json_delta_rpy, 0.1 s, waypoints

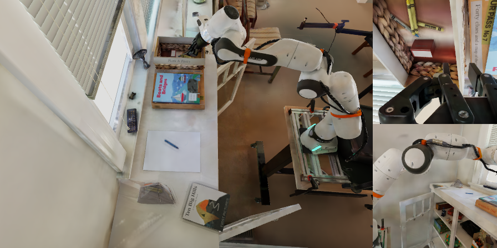R 818 -284 183, 50 -19 -85, 15 98 -14, 30. Camera 763 595 1024, 4 -46 -89, -100 -9 1

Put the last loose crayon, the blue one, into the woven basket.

{"arm": {"position": {"x": 14.4, "y": 103.8, "z": -13.2}, "rotation": {"roll": 0.5, "pitch": 0.8, "yaw": -3.6}}}
